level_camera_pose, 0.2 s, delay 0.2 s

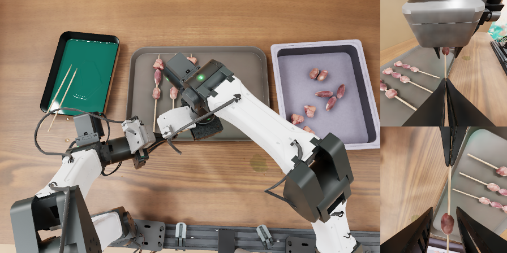R -11 765 239, -11 99 -6, -36 2 93, 43. L -94 773 214, 89 31 33, 35 -1 -94, 3. Camera 880, -4 95 30, 100 4 0
R497691310489599494464502593043 L477693304589531533535499406003

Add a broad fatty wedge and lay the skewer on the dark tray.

R501691313494600498466500594043 L476694304588533534536499407000
